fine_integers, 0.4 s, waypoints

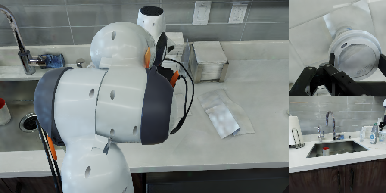R 507 -278 137, 10 -4 -99, 44 90 1, 73. Camera -201 -6 862, 66 -23 -72, -33 -94 0
50729,-27799,13685,6824,29581,-290,7275

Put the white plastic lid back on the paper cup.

50973,-27930,13837,6833,29600,-300,5973
